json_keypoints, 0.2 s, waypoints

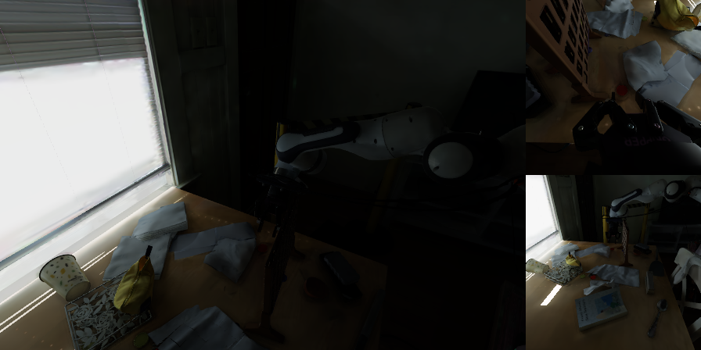R 705 124 48, -22 65 -72, 95 32 0, 50. Camera 292 589 668, 58 -61 -54, -72 -70 2
{"arm": {"points": [731.6, 45.9, 135.0, 671.8, 113.3, 48.3, 738.1, 135.6, 48.1]}}

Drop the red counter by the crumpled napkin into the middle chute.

{"arm": {"points": [730.4, 54.1, 134.5, 669.5, 122.6, 49.6, 735.4, 145.4, 49.3]}}
